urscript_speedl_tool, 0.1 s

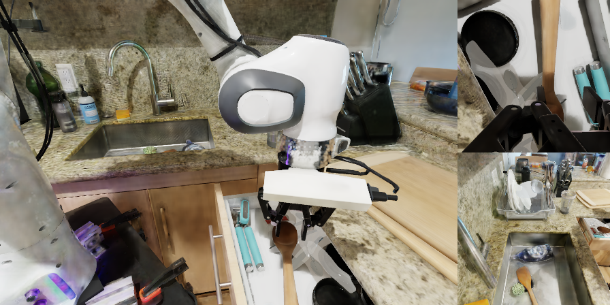R 119 350 329, 0 100 -1, -98 0 20, 46. Camera 366, -1 46 89, 100 1 0

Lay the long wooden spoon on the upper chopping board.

speedl(in_tool([0.002, -0.004, 0.030, 0.00, 0.00, 0.00]), a=5)
rq_move(124)
